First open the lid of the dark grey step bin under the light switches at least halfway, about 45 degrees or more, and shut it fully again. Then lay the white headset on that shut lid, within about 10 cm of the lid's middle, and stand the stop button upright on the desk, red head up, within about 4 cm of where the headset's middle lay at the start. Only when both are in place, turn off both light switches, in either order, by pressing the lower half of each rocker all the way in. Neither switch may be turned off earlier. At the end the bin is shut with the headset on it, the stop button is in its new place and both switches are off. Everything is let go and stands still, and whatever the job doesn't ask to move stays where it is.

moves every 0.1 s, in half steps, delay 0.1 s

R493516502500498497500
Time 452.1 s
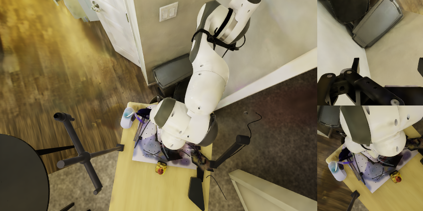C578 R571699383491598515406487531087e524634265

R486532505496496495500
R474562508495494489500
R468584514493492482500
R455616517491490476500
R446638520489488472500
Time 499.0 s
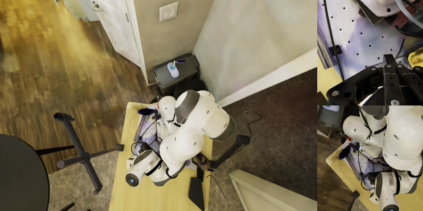C578 R488778227518595527574505433000e541635271

hold
R498498503
R498500506
R496500505
R496500505
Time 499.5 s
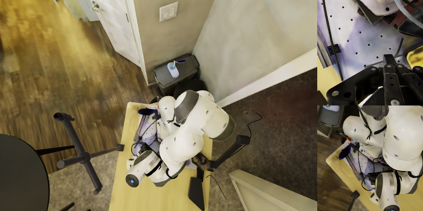C578 R488778226518595527574505433000e540635271

R499500504
R499500504
hold
R508496489499492502540
R517494473497484500540
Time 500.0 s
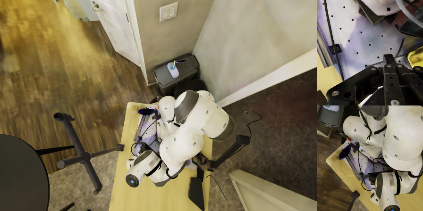C578 R488778226517595527575505434004e540635271

R532490449496472499540
R542486429494462498540
R550492415491454496540
R557498408490452493540
R557510408490452493540
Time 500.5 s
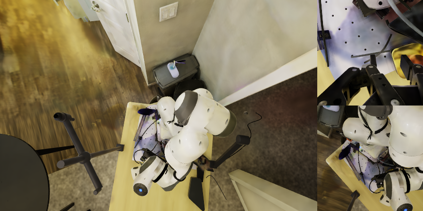C578 R495776216511596527587504451051e540635271

R557520408492452491537
R547522423492460491527
R539522434493468490518
R525518456494478491508
R513512472496486492500
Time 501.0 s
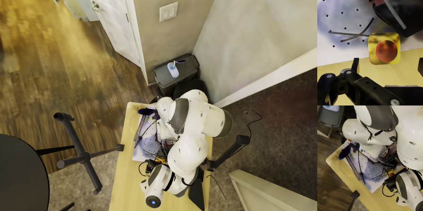C578 R503778203507596526596501471087e535634268

R507508483496492495500
R504506488498494496500
R501504488497494498500
R501504488497494498500
R502502491
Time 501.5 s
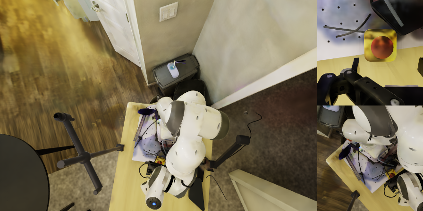C578 R504779202507597525597499474087e533634266

R502502494
hold
hold
hold
hold
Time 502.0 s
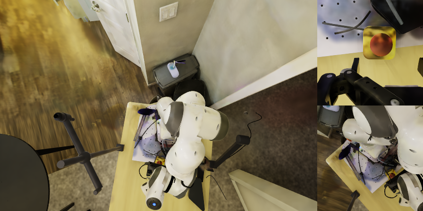C578 R504779201508597525597499475087e533634266

hold
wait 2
R502518504
R503534510
R504556518501504498500
R504574525
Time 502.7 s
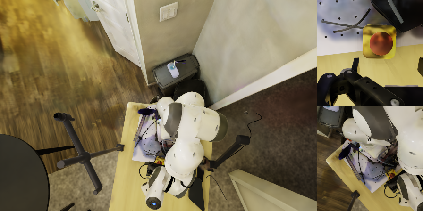C578 R504783201508597523597498475087e528634263

R503580530504506501500
R507582528503506500500
R509566522503506500500
R510552517
R509540514
